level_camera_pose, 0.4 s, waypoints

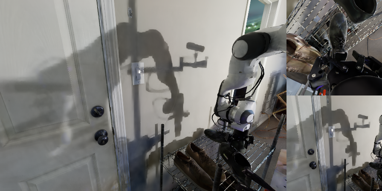R 628 570 643, 1 100 0, 97 -1 -22, 87. Camera 476, -1 27 96, 100 4 0
R657643411501600500597499478087

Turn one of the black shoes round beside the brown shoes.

R656667411500600499599500485088
